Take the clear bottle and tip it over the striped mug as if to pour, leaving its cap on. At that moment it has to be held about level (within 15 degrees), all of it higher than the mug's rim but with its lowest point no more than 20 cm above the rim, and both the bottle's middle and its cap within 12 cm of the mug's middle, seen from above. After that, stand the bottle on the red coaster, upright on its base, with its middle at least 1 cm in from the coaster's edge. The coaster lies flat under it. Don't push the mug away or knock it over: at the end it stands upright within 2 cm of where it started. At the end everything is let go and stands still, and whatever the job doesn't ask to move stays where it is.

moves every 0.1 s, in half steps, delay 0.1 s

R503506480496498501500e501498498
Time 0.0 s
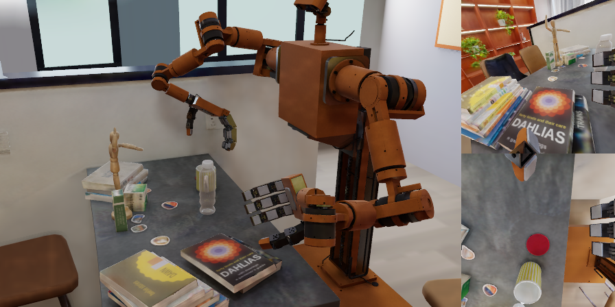C520 R465655727447583480428470563114e483550697 L518654520413537468456471585121e599638512

R508520418478494501500e507494492
R518532349460492500500e510490489
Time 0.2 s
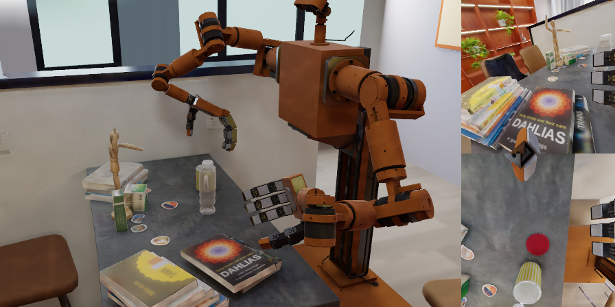C520 R465657722448581475428473564114e483549697 L518654520413537468456471585121e599638512

R530532288447492500500e513486488
R542514247438492501500e516482485
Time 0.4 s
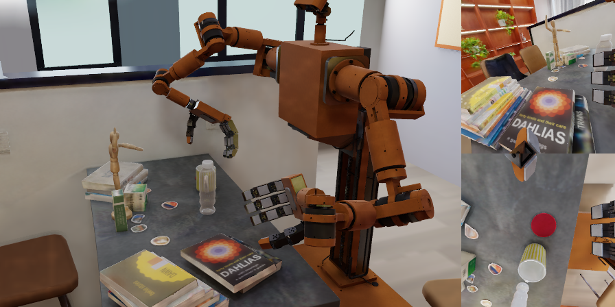C520 R467660707448577463426482565114e484549696 L518654520413537468456471585121e599638512

R552484234434496500500e518478485
R556458244437500498500e517480487
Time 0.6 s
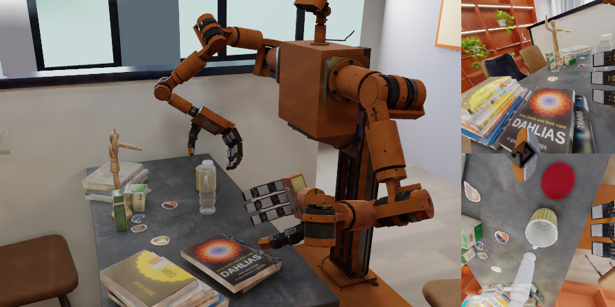C520 R472661673449563442425501566114e485547695 L518654520413537468456471585121e599638512

R556438269442502496500e515480488
R547434323455502494500e512484491
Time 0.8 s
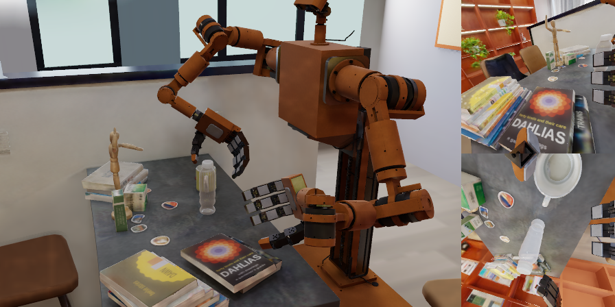C520 R478655648449550430426516565114e487545694 L518654520413537468456471585121e599638512

R531452392474502497500e508490495
R516478455487500500500e506492496
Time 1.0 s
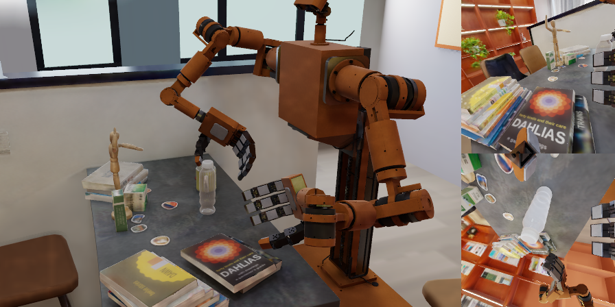C520 R481650636449543425427524564114e488544693 L518654520413537468456471585121e599638512

R509492486
R505496493
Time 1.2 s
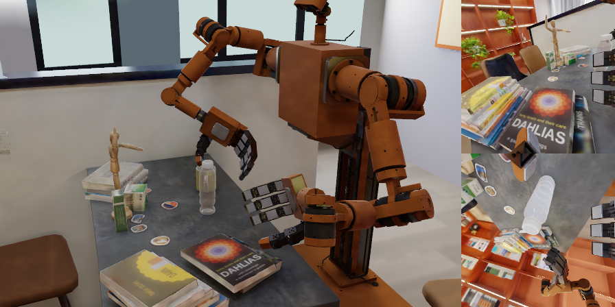C520 R482649635449542425427525563114e488544693 L518654520413537468456471585121e599638512

R505496493
R506496494
R507496492
R504498495
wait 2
R498506489500500500491
R494512481500500500491
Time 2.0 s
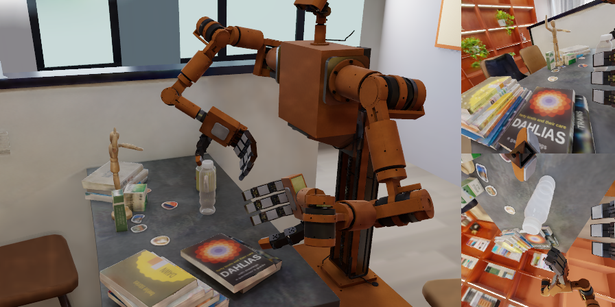C520 R481649634449541425426524563103e487545693 L518654520413537468456471585121e599638512

R493516478
R495518479e476520515
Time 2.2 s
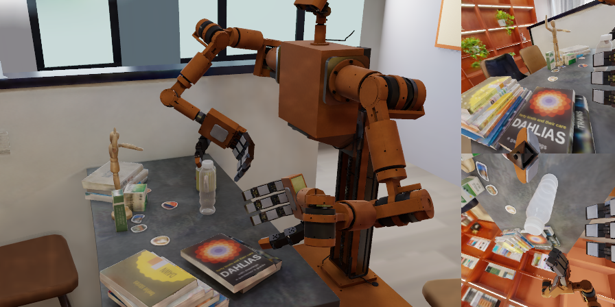C520 R480651632449541425426524563105e486547693 L518654520413537468456471585121e599638512

R496518477e472520520
R494516476
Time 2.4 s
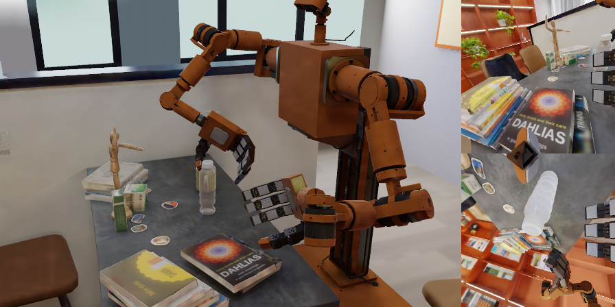C520 R480653629449541424426525563105e484549694 L518654520413537468456471585121e599638512

R493518478
R497512486
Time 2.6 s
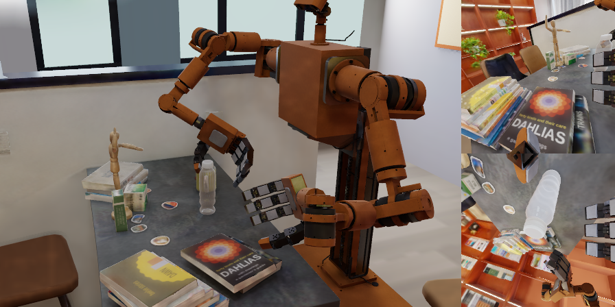C520 R479655627449541424426524563105e483552694 L518654520413537468456471585121e599638512

R499512485500500500483
R499514480502502501483e484520509
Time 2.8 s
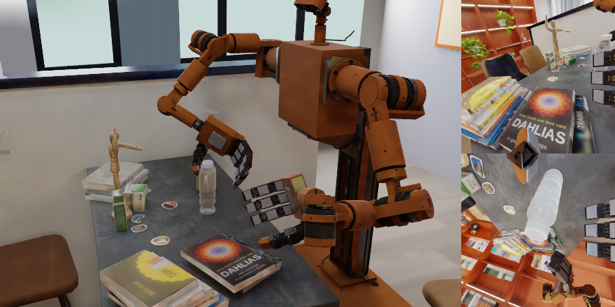C520 R478656626449541424426524563096e483553694 L518654520413537468456471585121e599638512

R498516476e481526510
R498516476
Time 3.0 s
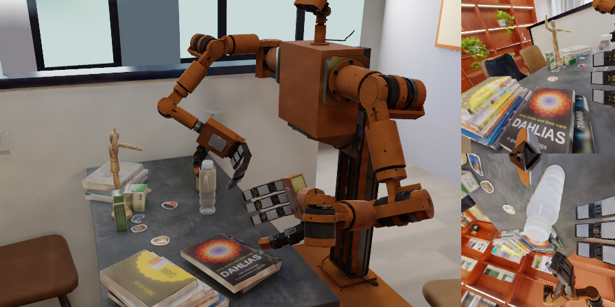C520 R479657623449541425427524564087e481556695 L518654520413537468456471585121e599638512

R497516478
R497516478
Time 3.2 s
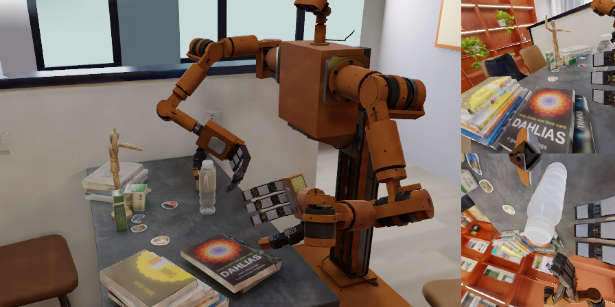C520 R478659621448541425427524564088e481559695 L518654520413537468456471585121e599638512

R499514480
R499512485
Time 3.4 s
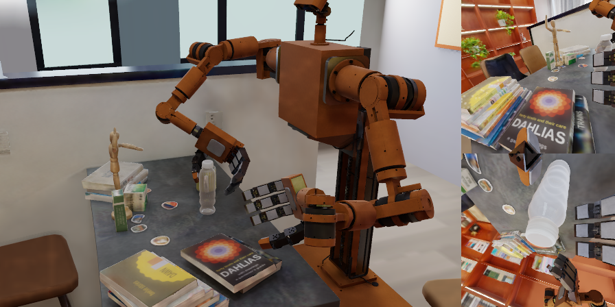C520 R477660619448541425427523564088e481562694 L518654520413537468456471585121e599638512

R501506492498500499460e492514505
R503502499500500500460e493504508
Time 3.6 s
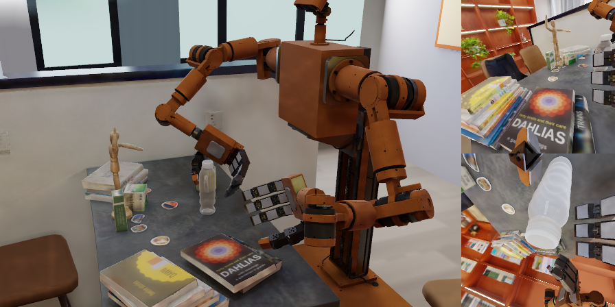C520 R478662618449542425427524563045e480564694 L518654520413537468456471585121e599638512

R500500500500500500494
R500500500500500500489
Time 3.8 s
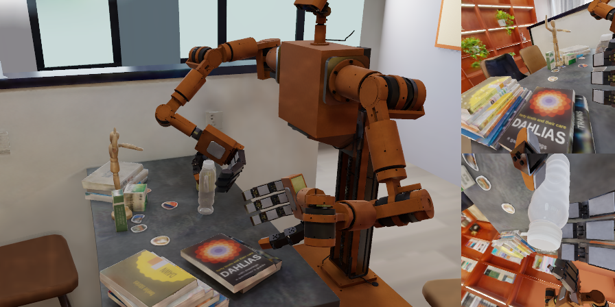C520 R478661618448542425427524564038e480564695 L518654520413537468456471585121e599638512

hold
hold
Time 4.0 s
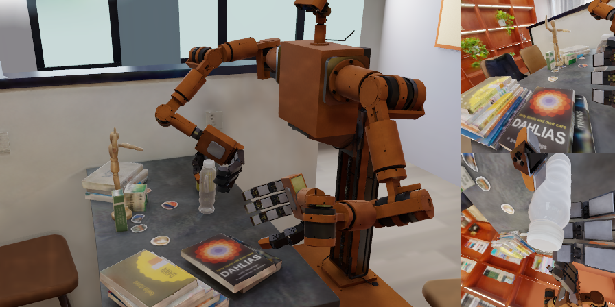C520 R478661618448541425427524564038e480564695 L518654520413537468456471585121e599638512

hold
hold
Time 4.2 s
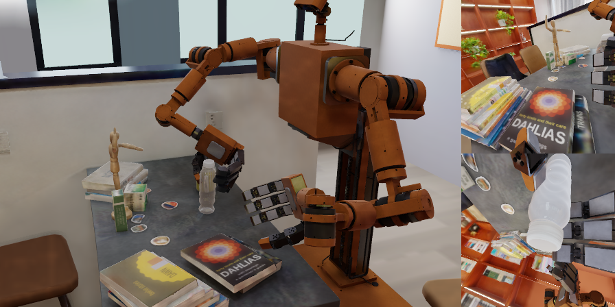C520 R478661618448541425427524564038e480564695 L518654520413537468456471585121e599638512

hold
R495490502
R492478505
R490472505
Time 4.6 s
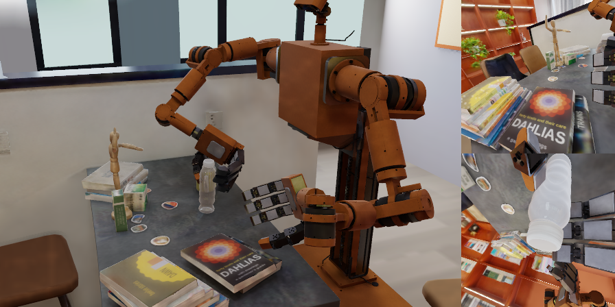C520 R477660618448542425427524564038e480563695 L518654520413537468456471585121e599638512

R490474505
R490474505
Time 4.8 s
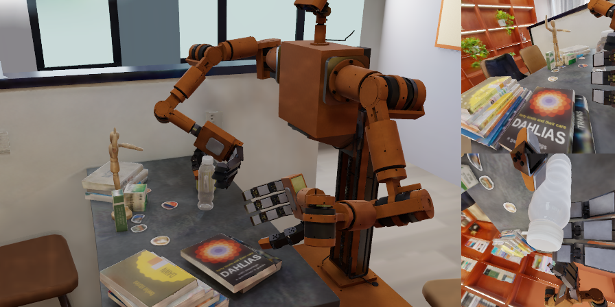C520 R476657618448541425427524564038e480561695 L518654520413537468456471585121e599638512

R490474505
R492480504
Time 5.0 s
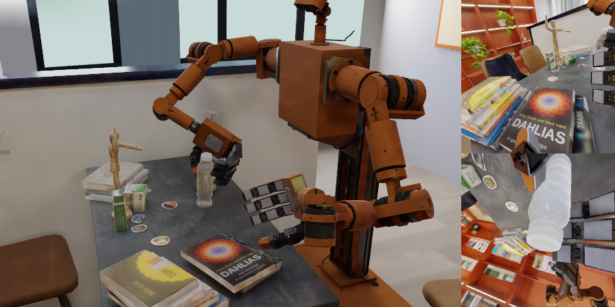C520 R475655619448541425427524564038e480560696 L518654520413537468456471585121e599638512

R497492503
R497498501e493502508
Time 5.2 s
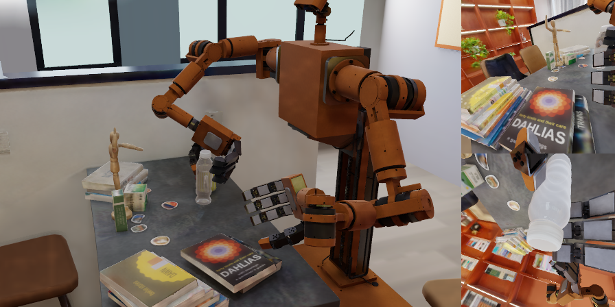C520 R475653619448541425427524564038e479558696 L518654520413537468456471585121e599638512

Re493504508
hold
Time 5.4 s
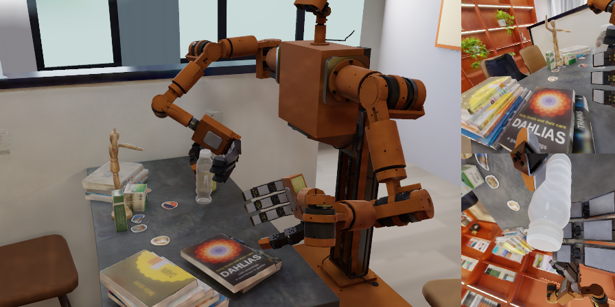C520 R475652619449541425427524564038e479558697 L518654520413537468456471585121e599638512

hold
hold
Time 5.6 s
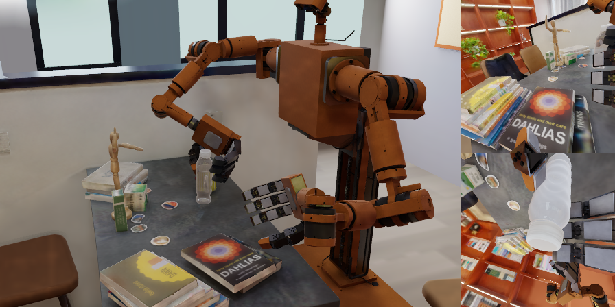C520 R475653619448542425427524564038e478558697 L518654520413537468456471585121e599638512

R514504509499500491500e494508504
R545512533498502470500e483526517
R586512561495504443500e468546535
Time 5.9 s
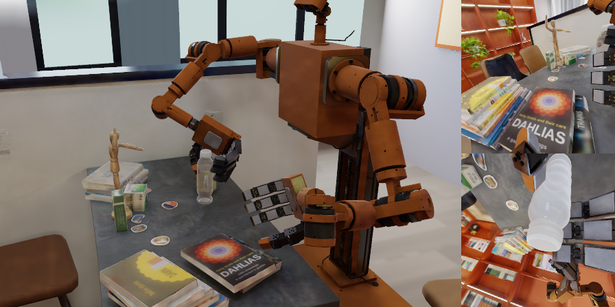C520 R477653621451544425428529564038e477560698 L518654520413537468456471585121e599638512

R609496580491510420500e458566553
R607468587484518403500e457580565
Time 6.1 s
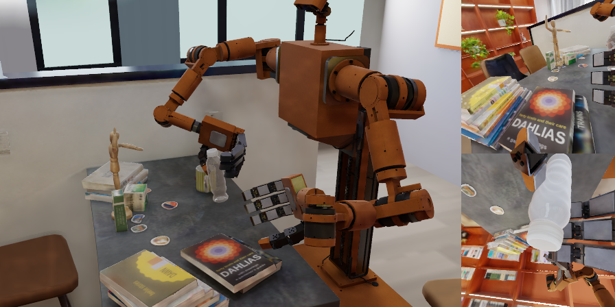C520 R491654631464555424443552564038e473568704 L518654520413537468456471585121e599638512

R579440586478530396500e459592577
R538424584474540395500e467594586
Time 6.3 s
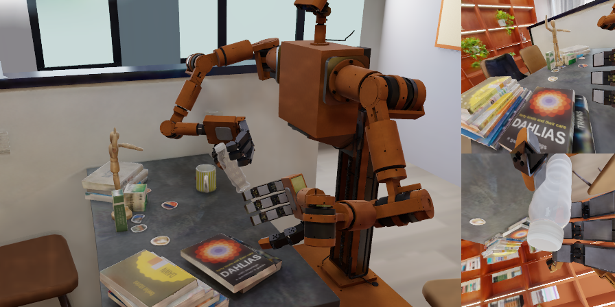C520 R498650637476559423465569564038e470574710 L518654520413537468456471585121e599638512

R494424581474548401500e478592585
R456436582474554412500e486584584
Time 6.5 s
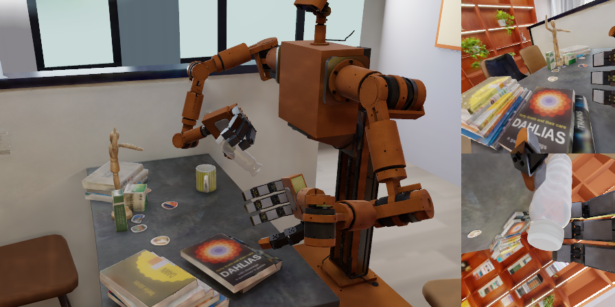C520 R501641646486559420504581559038e467584718 L518654520413537468456471585121e599638512

R436456577480552431500e495568573
R439478567487542448500e500550559
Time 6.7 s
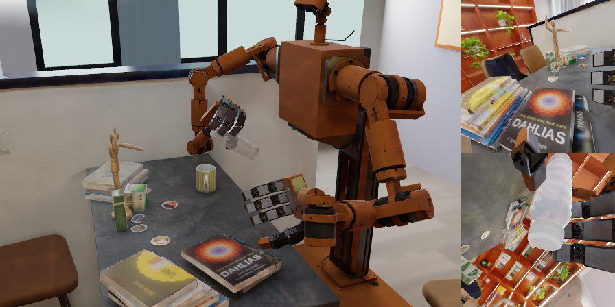C520 R494634656486555418546577544038e465593728 L518654520413537468456471585121e599638512

R458490545492526469500e502532537
R482498519496510488500e502512513
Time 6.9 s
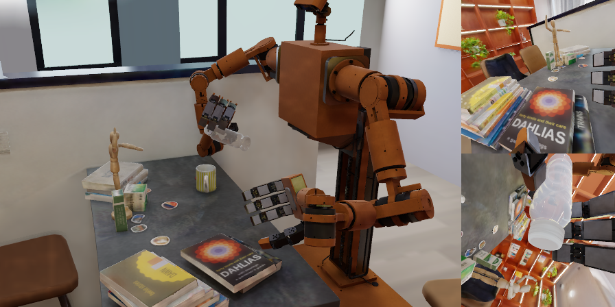C520 R489633662483554418560572536038e466597733 L518654520413537468456471585121e599638512

R497500503
hold
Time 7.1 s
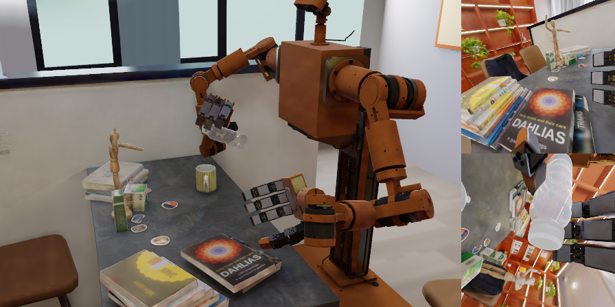C520 R488633662483554418560572535038e466598733 L518654520413537468456471585121e599638512

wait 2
R507500498501498504500e499494497
R519500494500490517500e497486490
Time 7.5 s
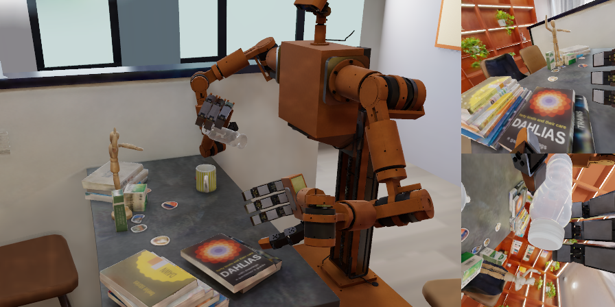C520 R488632662483554417560572534038e466597733 L518654520413537468456471585121e599638512

R537502492500478534500e497474480
R551510495499470549500e496462471
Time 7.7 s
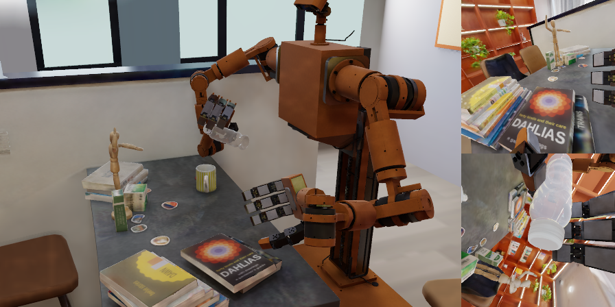C520 R491633661483552417552577537038e465596732 L518654520413537468456471585121e599638512

R559520502499462561500e498454463
R556534516497452573500e500442458
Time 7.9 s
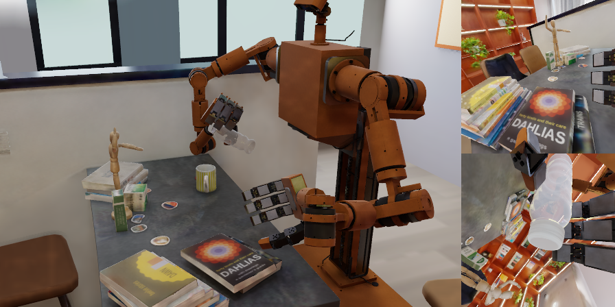C520 R496634661483549414531585542038e465591728 L518654520413537468456471585121e599638512

R543550533493446583500e504438453
R520560552492440586500e507432451
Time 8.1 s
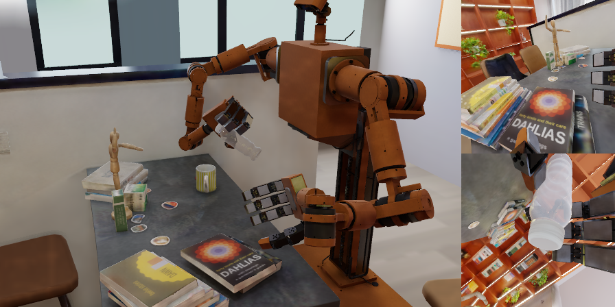C520 R502638663485542411498590543038e465585724 L518654520413537468456471585121e599638512

R487566565494436587500e511428453
R451564576492434586500e516428455
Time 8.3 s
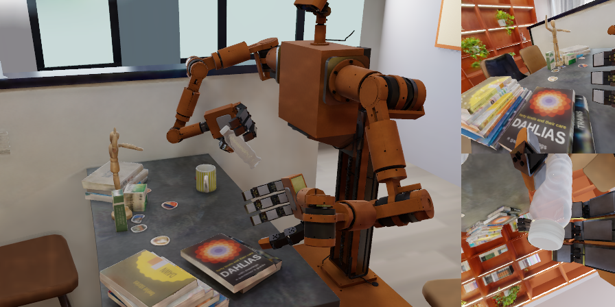C520 R503645669493536407461585536038e466578719 L518654520413537468456471585121e599638512

R422552580495436579500e519432460
R399536578497438573500e520436463
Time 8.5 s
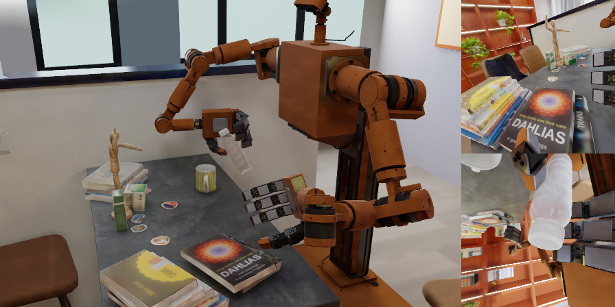C520 R494653679508533406424563516038e468569713 L518654520413537468456471585121e599638512

R391516567499444561500e520444469
R392502557503452550500e520456475
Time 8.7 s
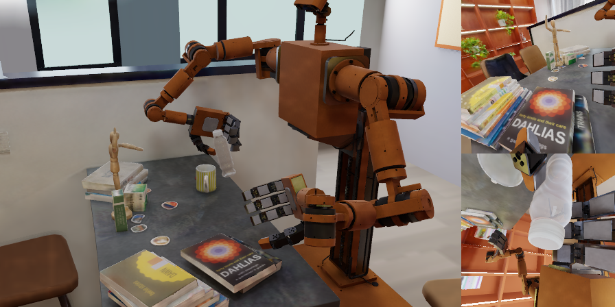C520 R483655687520536409410543497038e470563710 L518654520413537468456471585121e599638512

R413492541503464537500e515466482
R449492524503478522500e510478489
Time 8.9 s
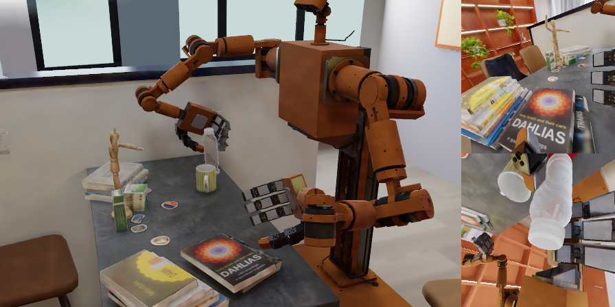C520 R475654691526540412406533488038e471560708 L518654520413537468456471585121e599638512

R482498508502492507500e503494497
R496500501
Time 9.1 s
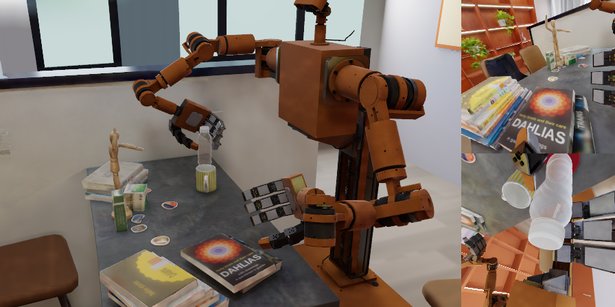C520 R471653693528542414405527482038e472558708 L518654520413537468456471585121e599638512

hold
hold
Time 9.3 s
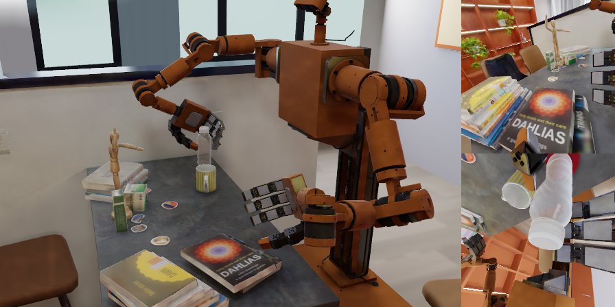C520 R470653692529542414405527482038e472559707 L518654520413537468456471585121e599638512

hold
R501512498
R501524498
